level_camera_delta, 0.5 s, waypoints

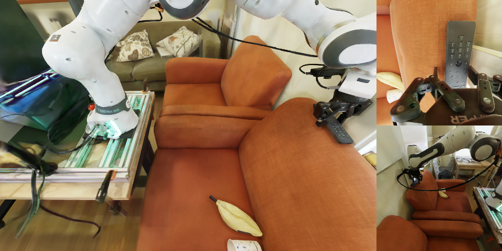R 484 410 373, 11 99 0, 99 -11 0, 63. Camera 816, -3 74 68, 100 3 0

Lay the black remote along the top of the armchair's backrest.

R501496498500500500499
